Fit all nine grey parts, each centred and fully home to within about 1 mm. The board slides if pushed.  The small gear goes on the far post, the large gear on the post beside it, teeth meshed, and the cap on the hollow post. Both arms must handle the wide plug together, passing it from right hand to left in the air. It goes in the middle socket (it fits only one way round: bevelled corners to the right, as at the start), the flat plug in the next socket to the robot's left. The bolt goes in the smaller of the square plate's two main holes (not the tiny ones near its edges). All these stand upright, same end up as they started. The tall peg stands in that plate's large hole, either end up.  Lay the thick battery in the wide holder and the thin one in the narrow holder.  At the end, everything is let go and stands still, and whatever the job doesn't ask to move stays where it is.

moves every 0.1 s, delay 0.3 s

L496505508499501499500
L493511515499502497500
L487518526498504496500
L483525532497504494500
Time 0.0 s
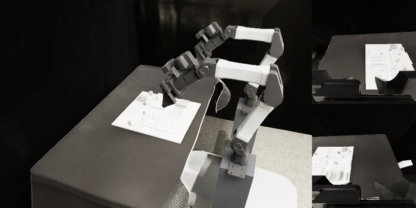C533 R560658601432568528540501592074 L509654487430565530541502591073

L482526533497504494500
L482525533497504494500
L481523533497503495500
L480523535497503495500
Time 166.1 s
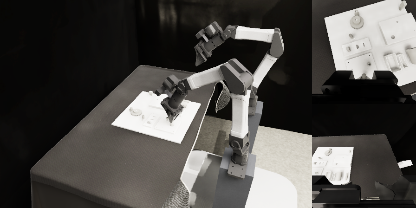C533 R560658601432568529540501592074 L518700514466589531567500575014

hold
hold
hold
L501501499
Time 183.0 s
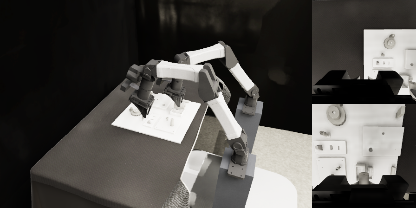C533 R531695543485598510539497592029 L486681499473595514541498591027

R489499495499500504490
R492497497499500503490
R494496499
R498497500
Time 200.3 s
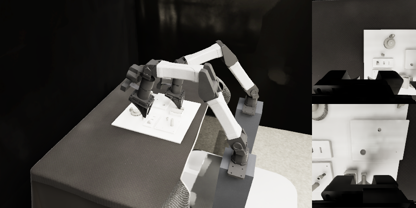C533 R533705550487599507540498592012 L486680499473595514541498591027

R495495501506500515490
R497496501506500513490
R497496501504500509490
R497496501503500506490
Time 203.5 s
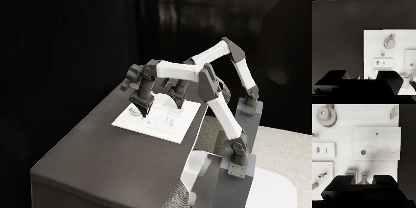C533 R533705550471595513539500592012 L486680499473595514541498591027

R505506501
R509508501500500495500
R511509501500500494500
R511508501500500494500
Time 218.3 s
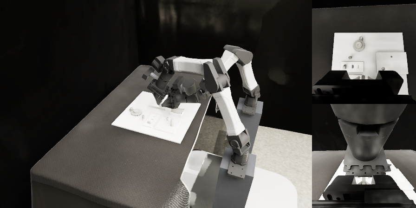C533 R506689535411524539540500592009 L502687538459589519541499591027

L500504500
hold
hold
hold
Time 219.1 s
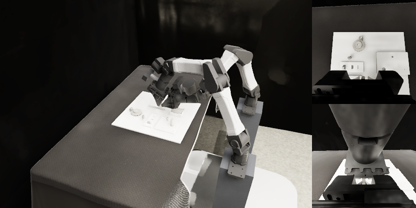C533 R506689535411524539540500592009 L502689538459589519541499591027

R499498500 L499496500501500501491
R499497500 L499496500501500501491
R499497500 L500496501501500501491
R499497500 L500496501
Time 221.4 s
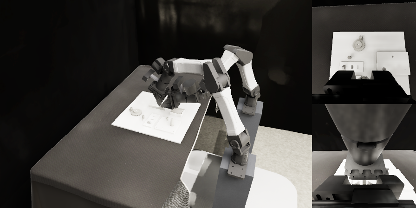C533 R506689535411524539540500592026 L502689538459589519541499591010

R520500491
R532498491
R541500494
R539501513502502498500 L494502495498500497491
R533500530502503498500 L488505490497500495491
R526499536502503498500 L485507488496500493491
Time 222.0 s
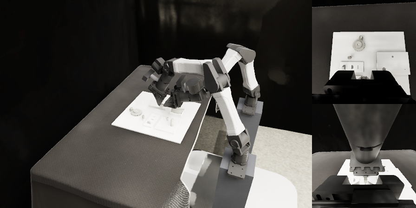C533 R512685532410523536538502593026 L502689538459589519541499591010

R522496541502503499500 L482517484495500490491
R520494540 L485528480492501486491
R521495538 L490532480491502484491
R519495535 L494530483491503485491
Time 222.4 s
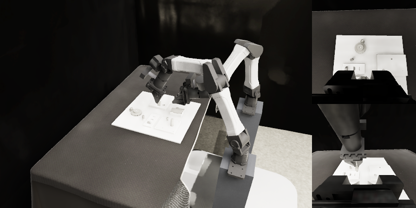C533 R521683539410524538539501592026 L498685537459589520540498592010

R517496530501498498500 L498525485493503487491
R515499525502497498500 L501522488494503489491
R513502520502497497500 L501521490495502490491
R511508515503497496500 L500521492495502492491
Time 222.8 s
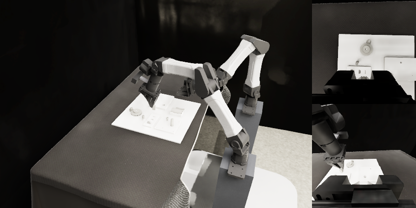C533 R528678553411523540542503591026 L492690532468594515539499592010

R509510512503498495500 L500524493496501493491
R509512511503498495500 L500526493496501494491
R509512511503498495500 L500526494497501495491
R510513511503499495500 L499528494497501495491
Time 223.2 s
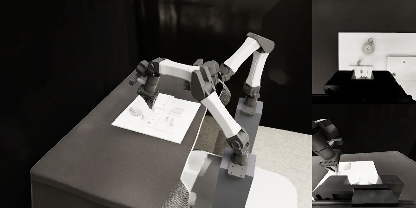C533 R531674558411521539541504591026 L491691530472595513540499592010

R509513510503499495500 L499529494497501495491
R509513510503499494500 L497527495498501496491
R509513510503499494500 L496527497498501497491
R508514508503499494500 L497525497498501497491
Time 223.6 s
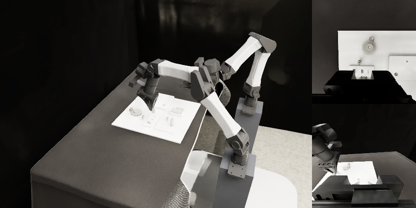C533 R532673561410521539541505591026 L492692529474596512540500592010

R507516505503499494500 L497522498498501497491
R506518503503499494500 L497520498498501497491
R505518503503499494500 L498520498498500497491
R505518503503499494500 L498520498498500497491
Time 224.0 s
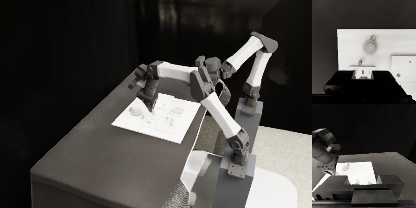C533 R533672563410521539540505591026 L491694529474596512540500592010

R505517503503499494500 L498520498498500497491
R504515503503500495500 L498518498499500497491
R503511502502500496500 L499513498
R501507501 L500506499
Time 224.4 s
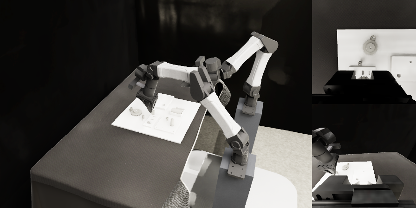C533 R534673563410522538540504592026 L491696529474596511540500592010

R500505500
R500505500 L500498501
R499503500 L501498501
L501497501
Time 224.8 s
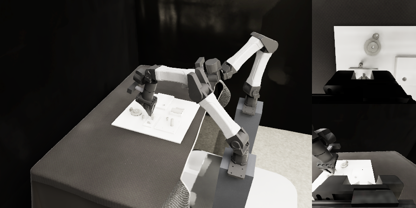C533 R535675563411524538540501592026 L491700528477597510540500592010

L501497501
L500497501
L501497501
L501497501
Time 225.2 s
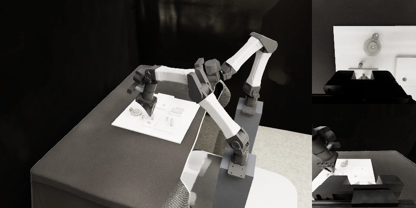C533 R535676563411525538539500592026 L491700528477597511540500592010

L500497501
L500497500
L500497500
L500497500
L500497500
L500497500
L500498500
L500498500
L500500500
L501503501
L501504501
L501506501
L500506500
L499505501
L498504501
L498503501
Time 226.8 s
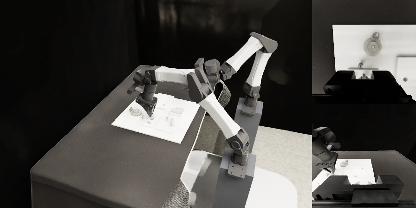C533 R535676563411525538539500592026 L491701528477597510540500592010

L498503501
L499504501
L500500500500500500491
hold
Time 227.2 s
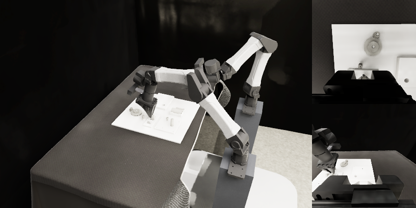C533 R535676563411525538539500592026 L491702528477597510540500592010

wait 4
L500502500
hold
hold
hold
L500508499
L499510498
L499510497
L499509497
L499509497
L499509496
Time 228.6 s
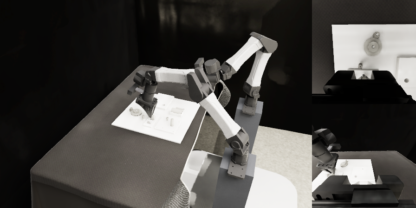C533 R535676563411525538539501592026 L491702528476597511540500592010

L499509495
L499508494
L498508494
L498508493
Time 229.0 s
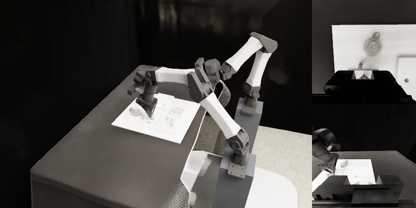C533 R535676563411525538539501592026 L491702528476596511541500591010

L498508494
L497511495
L497513496
L496515497
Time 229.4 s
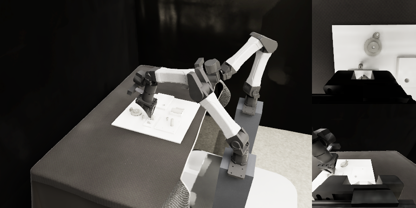C533 R535676563411525538539501592026 L491702528476596512541499591010

L495517498
L495519499
L495522500
L495523501
L494524502
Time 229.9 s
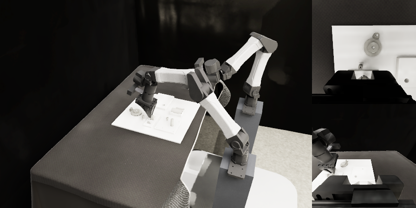C533 R535676563411525538539501592026 L490702528476596512541499591010

L494524503
L496524502
L497522501
L497520501
L497520501
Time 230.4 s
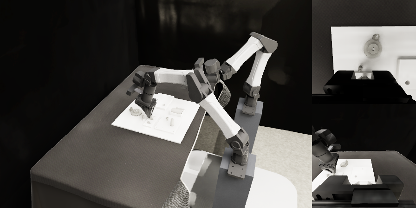C533 R535676563411525538539501592026 L489703528476596512541499591010

L500500500500500500491
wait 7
L501500500501500504491
L502500499503500507491
L502500499503500509491
L501500498503499510491
L501500498502499509491
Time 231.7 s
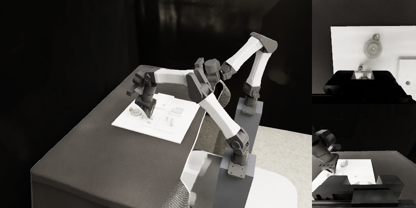C533 R535676563411525538539501592026 L489703528475596513541498591010

L501499498502499510491
L501499498502499509491
L502499497502499509491
L502500497501499506491
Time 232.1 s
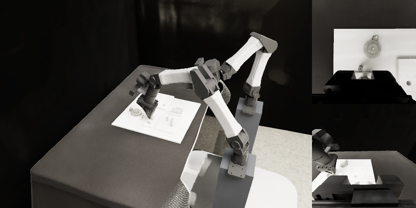C533 R535676563411525538539501592026 L490704528465592518541498591010

L501500497500499504491
L501501498
L502501497
L502501497
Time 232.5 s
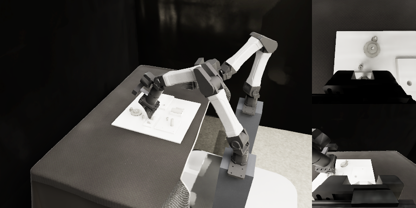C533 R535676563411525538539501592026 L490704528459589520541498591010

L502501497
L502501497
L502501497
L500500500500500500491
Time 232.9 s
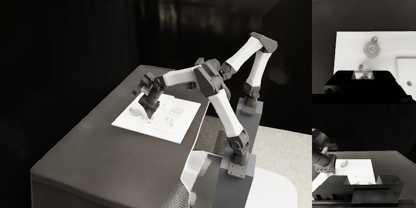C533 R535676563411525538539501592026 L490704528458589520541499591010

hold
hold
hold
hold
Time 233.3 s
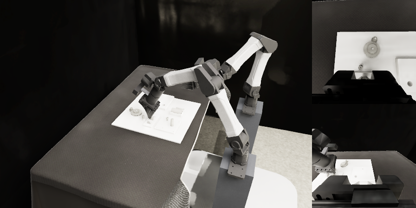C533 R535676563411525538539501592026 L490704528457588520541499591010

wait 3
L501499501
L501497501
L501497501500500500514
L500497501500500500514
L500497501500500500513
L500497501
L499497502
L499496502
L499496502
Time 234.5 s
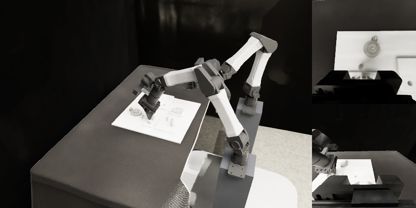C533 R535676563411525538539501592026 L490704528458588520541499591023

L498497502
L498486502
L499477502
L501468499
L504464497
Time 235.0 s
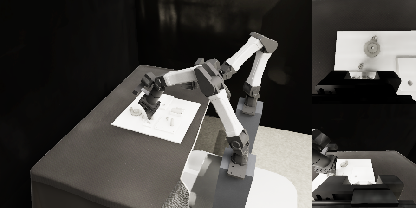C533 R535676563411525538539501592026 L490703528458589520541499591022

L511463490500501499500
L515460486499503498500
L527457474499508496500
L536455466498514493500
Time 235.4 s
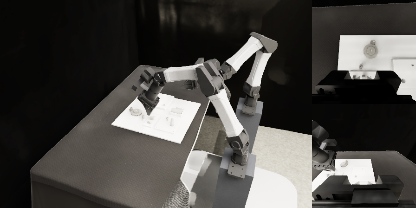C533 R535676563411525538539501592026 L490696528458589520541499591022

L534464467498514493500
L527478472498511494500
L520494479497508494500
L518504485497507493500
